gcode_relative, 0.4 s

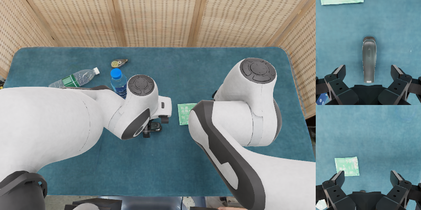R 380 -183 206, 1 0 -100, -100 -9 -1, 85. L 390 56 82, 0 0 -100, -100 -9 0, 85. Camera 147 -10 879, 37 4 -93, 8 -100 0

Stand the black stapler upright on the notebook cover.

T1 G91 G1 X0.0 Y0.0 Z0.0 A0.0 B0.0 C0.0 S84.9
T2 G91 G1 X-0.6 Y3.5 Z-43.0 A0.1 B0.1 C-0.7 S67.0
